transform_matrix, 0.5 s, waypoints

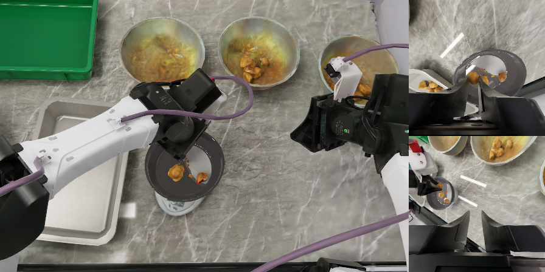R 292 -260 161, 54 49 -69, 39 -87 -32, 30. L 283 -19 71, 20 -21 -96, -65 -76 3, 20. Camera 3 -10 848, 37 -8 -93, -2 -100 8
right matrix: 0.751 0.385 0.536 0.292 0.094 -0.866 0.491 -0.260 0.654 -0.318 -0.686 0.161; gripper: 0.030
left matrix: 0.732 -0.650 0.202 0.283 -0.617 -0.759 -0.208 -0.019 0.289 0.028 -0.957 0.071; gripper: 0.020

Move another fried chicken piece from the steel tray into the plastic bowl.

right matrix: 0.750 0.386 0.537 0.292 0.097 -0.868 0.488 -0.260 0.654 -0.314 -0.688 0.161
left matrix: 0.717 -0.670 0.194 0.280 -0.637 -0.742 -0.210 -0.021 0.284 0.027 -0.958 0.062; gripper: 0.018
